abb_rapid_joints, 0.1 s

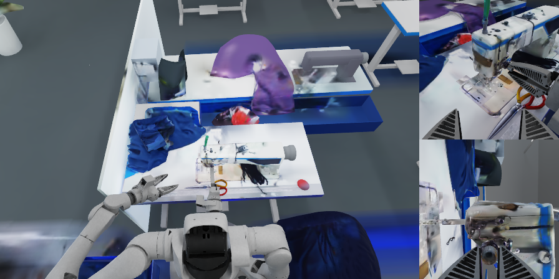R joints -71 -12 -50 -100 -81 -50 -22, 464 -33 120, 100 0 -1, 1 -2 100, 21. L joints 123 58 -56 -143 -57 29 -26, 367 184 226, 54 -62 -57, -73 -68 4, 75. Camera -149 -23 1415, 54 0 -84, -4 -100 -2
T_ROB_R: MoveAbsJ [-71.3,-11.9,-50.3,-99.6,-81.4,-50.4,-21.6], vmax, fine, tool0;
T_ROB_R: g_MoveTo 20.6;
T_ROB_L: MoveAbsJ [122.7,58.2,-55.9,-143.5,-56.9,28.7,-25.5], vmax, fine, tool0;
T_ROB_L: g_MoveTo 74.6;

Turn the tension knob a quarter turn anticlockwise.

T_ROB_R: MoveAbsJ [-70.9,-12.1,-50.7,-98.9,-82.6,-51.3,-21.3], vmax, fine, tool0;
T_ROB_R: g_MoveTo 14.6;
T_ROB_L: g_MoveTo 75.6;
